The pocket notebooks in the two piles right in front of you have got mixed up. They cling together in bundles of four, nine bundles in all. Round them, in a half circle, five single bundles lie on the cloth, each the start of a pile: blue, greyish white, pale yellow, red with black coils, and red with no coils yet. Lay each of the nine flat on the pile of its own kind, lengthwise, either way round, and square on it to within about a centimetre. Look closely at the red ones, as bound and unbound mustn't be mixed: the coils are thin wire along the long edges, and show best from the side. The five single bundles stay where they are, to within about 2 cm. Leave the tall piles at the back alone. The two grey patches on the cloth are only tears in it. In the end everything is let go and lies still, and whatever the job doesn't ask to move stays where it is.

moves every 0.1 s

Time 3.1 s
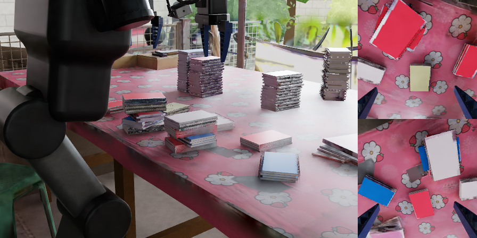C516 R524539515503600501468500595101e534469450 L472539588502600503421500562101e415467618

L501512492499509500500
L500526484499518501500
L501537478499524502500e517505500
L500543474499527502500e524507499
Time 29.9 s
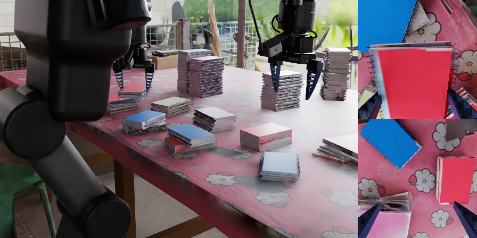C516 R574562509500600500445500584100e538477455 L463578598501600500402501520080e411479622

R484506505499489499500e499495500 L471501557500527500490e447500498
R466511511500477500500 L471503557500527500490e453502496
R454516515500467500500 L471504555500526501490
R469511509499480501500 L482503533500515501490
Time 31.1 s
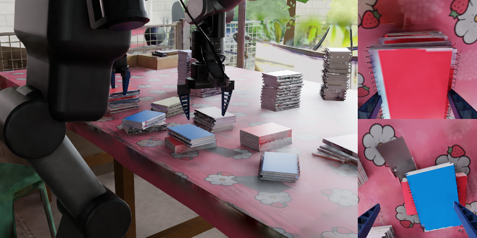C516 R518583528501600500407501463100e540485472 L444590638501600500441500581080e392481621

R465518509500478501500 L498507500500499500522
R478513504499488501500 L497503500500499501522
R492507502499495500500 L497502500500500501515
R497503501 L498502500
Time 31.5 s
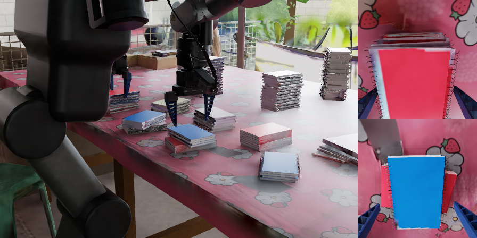C516 R510587530500600500415500448100e539488478 L444591638500600500440500580100e392481621

L499502500
L499502499
L498501499
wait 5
R500508500 L500490500
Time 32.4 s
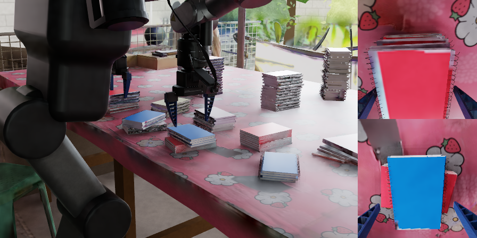C516 R510588531500600499415500448100e539489479 L443591638500600500440500580100e392481621

R500515499 L500480500
R499518499 L509460501
R499519499 L514445499
R499515500500501500492 L520444499
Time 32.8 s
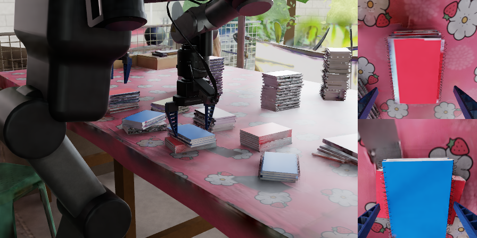C516 R510595530500600499414500448099e539493480 L445574637499600499440500580100e389476619

R499511499500501500492 L521450499
R499505500501500500465e501510496 L517467499
R499502500500500501469e501508496 L513481500
R499493500500500501483 L506493499
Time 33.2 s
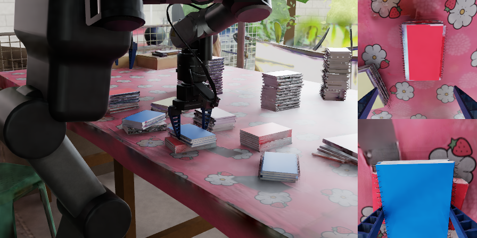C516 R510597530500600499414500448080e539495479 L450563637499600500440500580100e389474618

R499487500500500500483 L505496500
R500478502501500500483 L503498500
R500472503 L502498500
R501477502 L502498500
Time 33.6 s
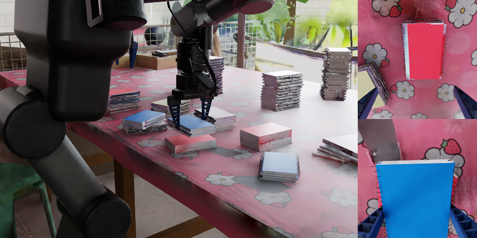C516 R510589530500600499414499449080e540491478 L451563637500600500440500580100e390474618

R501485502 L502498500
R501493501 L502499500
R501497502
R500498501
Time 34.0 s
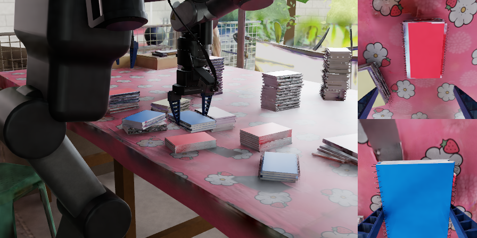C516 R510587530500600500414500449080e540489477 L451562637500600500440500580100e390474618

R500498501
R500498501
R500498501
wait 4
R507499494500503500490
R515498487500506500490
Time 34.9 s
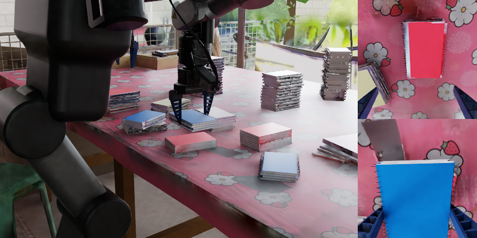C516 R512586529500600500413500451080e540488474 L451562637500600500440500580100e390474618

R532498473500513500490
R544498461499519500490
R553499454499523500490
R555499453500524500490
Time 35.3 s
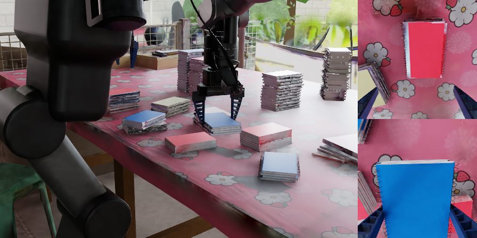C516 R530584513500600500403500476080e539485455 L451562637500600500440500580100e390474618

R557501451500524500490e488499448
R556503451500524500490e487502456
R554507452500524500490
R553509454500523500490
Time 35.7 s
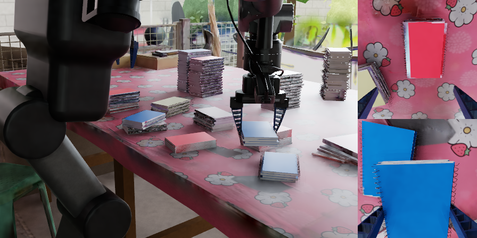C516 R553585494500600500400500509080e534485439 L451562637500600500440500580100e390474618

R541516463499518500490
R531522471499514500490
R513523485500507501490
R503521494
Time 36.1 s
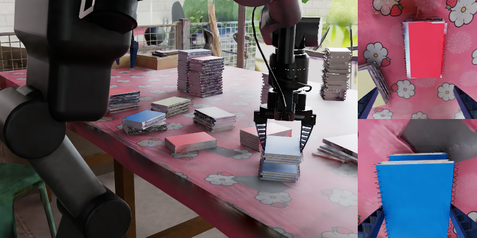C516 R564593485500600500403500524080e534487437 L451562637500600500440500580100e390474618

R499516499
R500511499
R500506499499500500522
R500503499499500500522e500506498
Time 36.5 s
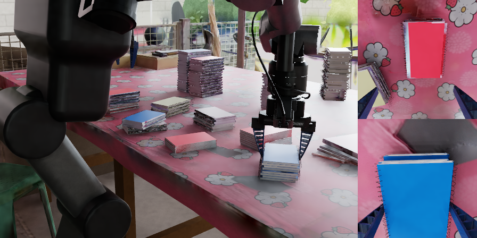C516 R564596485500600500403500524092e534489438 L451562637500600500440500580100e390474618

R500502498500500500515e499505497
R499503499
R500502498
R499502499
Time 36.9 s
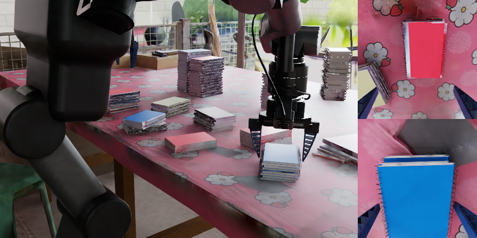C516 R563596485500600500403500524100e534490437 L451562637500600500440500580100e390474618

R500500500
R499489501
R498478502500501500500
R480474519500511499500
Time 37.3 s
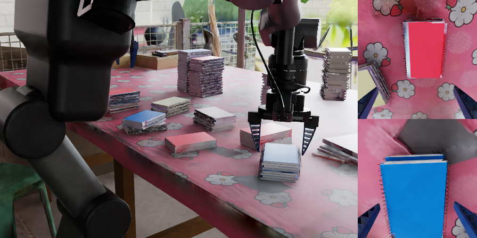C516 R562591486500600499404500530100e534488437 L451562637500600500440500580100e390474618

R461476535500520499500
R450486544501520500500
R449494545501521500500
R446500545501521501500e512518528
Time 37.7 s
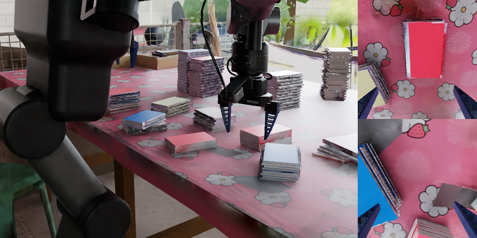C516 R542586503500600500421501562100e536488444 L451562637500600500440500580100e390474618

R447502545501520500500e512523536
R445507544500521501500
R446509544500521501500
R452509542501519500500
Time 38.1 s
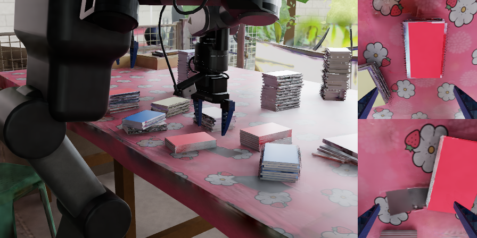C516 R521589521500600500448500585100e540497461 L451562637500600500440500580100e390474618

R455510537500517500500
R469510525500511500500
R483509515500505500500
R494505505e499496512
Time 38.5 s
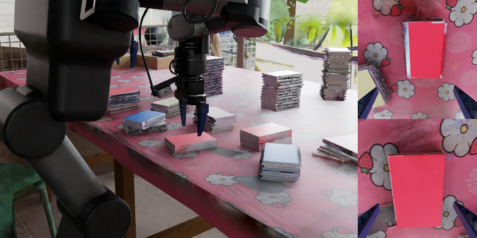C516 R510593530500600500462500592100e539503475 L451562637500600500440500580100e390474618

R498502501e500492506
hold
hold
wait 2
R500507500
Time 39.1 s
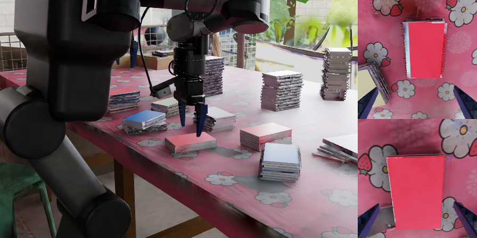C516 R510593531500600500462500592100e539502476 L451562637500600500440500580100e390474618

R500515500
R499519499
R499520498
R499516499500499500492e499502503
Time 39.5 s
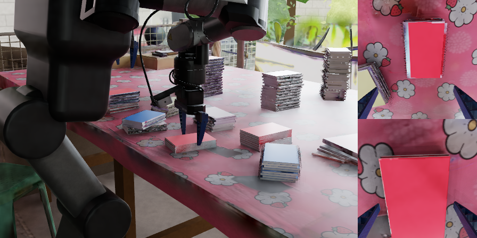C516 R510600531500600500462500592099e539505477 L451562637500600500440500580100e390474618

R498512498500499500492e500499504
R500505500500500500465
R501501500500500500469
R500500501500500500483
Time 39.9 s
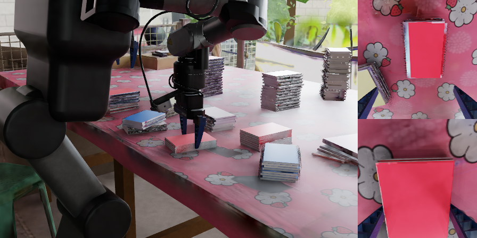C516 R510603530500600500461500592080e539505478 L451562637500600500440500580100e390474618

R500500500500500500483
R500500500500500500483
R500493500
R500487500
R501478501
R501473501
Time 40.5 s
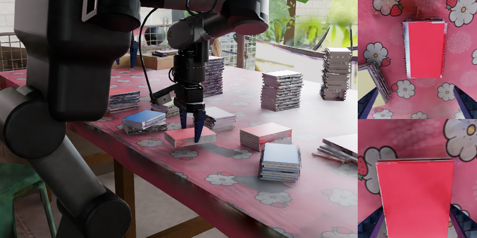C516 R509597530499600499461500592080e539502477 L451562637500600500440500580100e390474618

R501479502
R501486502
R500493500e501489501
R501497500e500492502
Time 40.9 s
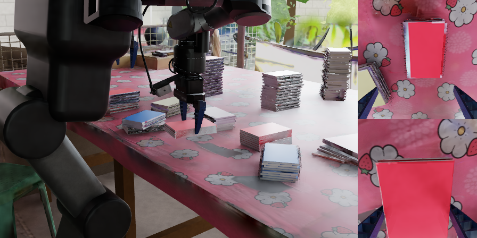C516 R510592530500600500461500592080e540498477 L451562637500600500440500580100e390474618

hold
hold
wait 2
R506493501
R513486501500498500490
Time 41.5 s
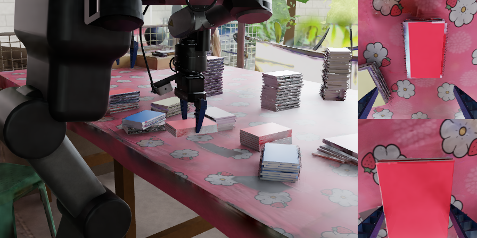C516 R511590530499600499460500592080e540496476 L451562637500600500440500580100e390474618

R539480504501497499490
R560478504501496499490
R574481506501497499490
R576485505500497499490
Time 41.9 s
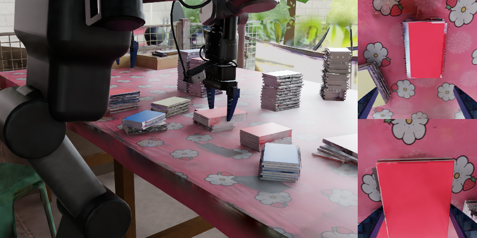C516 R535582532499600500452500588080e540491470 L451562637500600500440500580100e390474618

R576492504500497499490
R574497504501496499490
R556509503500498500490
R540520501499500500490
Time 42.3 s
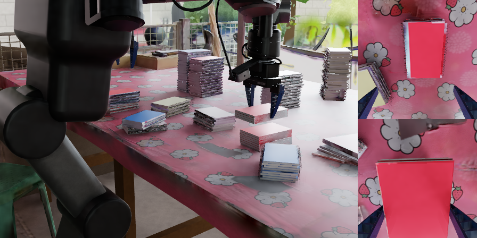C516 R562583533501600501446500584080e540493472 L451562637500600500440500580100e390474618

R517523501
R504521499
R499515499
R500511498
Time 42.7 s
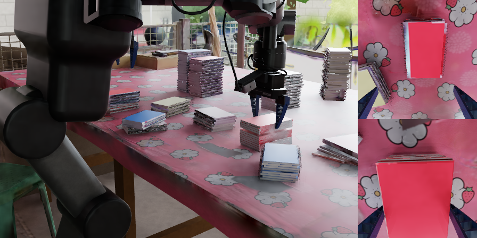C516 R564590533500600500447500585080e540497475 L451562637500600500440500580100e390474618

R500506500500500500522
R500503500500500500522
R500501499500500500515
hold
